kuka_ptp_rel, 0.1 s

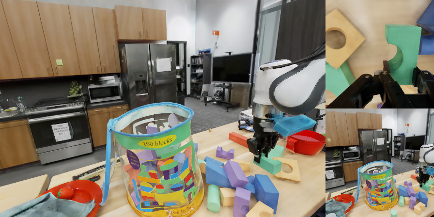R joints -1 -23 1 -170 1 148 11, 321 -1 88, 0 0 -100, 22 97 0, 32. Camera 113 556 437, 80 -53 -27, -57 -82 -7

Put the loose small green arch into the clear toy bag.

PTP_REL {A1 -0.05, A2 0.02, A3 0.06, A4 0.02, A5 0.04, A6 -0.01, A7 -0.02}
GRIP(0.2)
